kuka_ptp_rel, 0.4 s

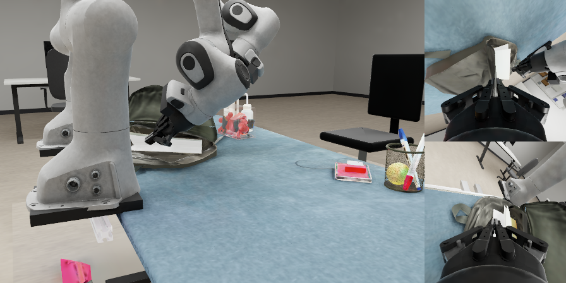R joints 9 6 9 -166 64 121 100, 151 -34 75, -52 65 -56, 30 75 59, 1. L joints 24 22 -49 -121 -1 97 -35, 341 44 172, -68 3 -73, -46 -79 40, 6. Camera -79 -1042 298, 37 90 -22, 93 -38 0

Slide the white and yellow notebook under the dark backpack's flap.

R: PTP_REL {A1 4.41, A2 -0.90, A3 4.66, A4 -0.39, A5 16.85, A6 7.86, A7 -4.85}
R: GRIP(0.3)
L: PTP_REL {A1 0.00, A2 0.01, A3 0.00, A4 0.00, A5 0.03, A6 0.00, A7 -0.06}
L: GRIP(0.0)
